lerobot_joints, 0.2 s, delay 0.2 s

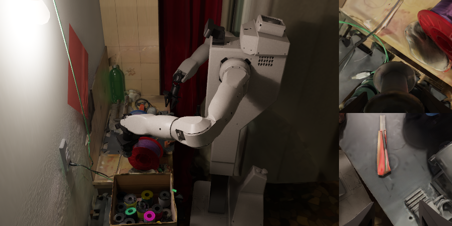R joints -43 -78 81 125 -52 -34 7, 389 -208 199, 26 46 -85, 87 -50 0, 43. L joints 91 75 -110 -107 62 54 22, 535 357 290, 19 -19 -96, -72 -70 0, 52. Camera 127 1578 1379, 12 -82 -56, -99 -14 0
{"right_j1.pos": -42.9, "right_j2.pos": -77.9, "right_j3.pos": 80.8, "right_j4.pos": 125.1, "right_j5.pos": -51.7, "right_j6.pos": -34.0, "right_j7.pos": 7.5, "right_grip.pos": 48, "left_j1.pos": 90.6, "left_j2.pos": 75.1, "left_j3.pos": -109.7, "left_j4.pos": -106.7, "left_j5.pos": 62.0, "left_j6.pos": 53.5, "left_j7.pos": 21.6, "left_grip.pos": 58}

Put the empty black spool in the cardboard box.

{"right_j1.pos": -42.9, "right_j2.pos": -77.9, "right_j3.pos": 80.8, "right_j4.pos": 125.1, "right_j5.pos": -51.7, "right_j6.pos": -34.0, "right_j7.pos": 7.5, "right_grip.pos": 49, "left_j1.pos": 86.4, "left_j2.pos": 81.3, "left_j3.pos": -102.7, "left_j4.pos": -107.7, "left_j5.pos": 49.9, "left_j6.pos": 51.9, "left_j7.pos": 33.9, "left_grip.pos": 12}
